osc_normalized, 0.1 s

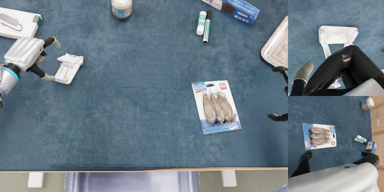R 330 -345 213, 52 41 -75, 82 3 58, 105, tips 15 71 136, 9 159 139, -6 83 88, -24 75 84, -40 78 72. L 466 252 100, 19 -52 -83, 96 -10 28, 87, tips -17 75 135, -9 146 144, 6 79 94, 21 77 75, 36 81 62. Camera -1 1 870, 43 -3 -90, 2 -100 4

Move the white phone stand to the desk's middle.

[0.000, 0.000, 0.000, 0.000, 0.000, 0.000, -1.00, 0.000, 0.000, 0.000, 0.000, 0.000, 0.000, 0.000, 0.000, 0.000, 0.000, 0.000, 0.000, 0.000, 0.000, 0.000, 0.005, -0.036, -0.031, 0.000, 0.000, 0.000, -0.61, 0.000, 0.000, 0.000, 0.000, 0.000, 0.000, 0.000, 0.000, 0.000, 0.000, 0.000, 0.000, 0.000, 0.000, 0.000]
